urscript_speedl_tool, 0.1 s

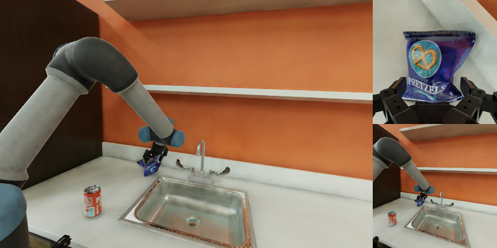R -180 394 910, -30 91 30, 77 4 63, 85. Camera 459, 1 17 99, 100 -5 0

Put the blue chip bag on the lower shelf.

speedl(in_tool([0.000, 0.000, 0.026, 0.00, 0.00, 0.00]), a=5)
rq_move(0)
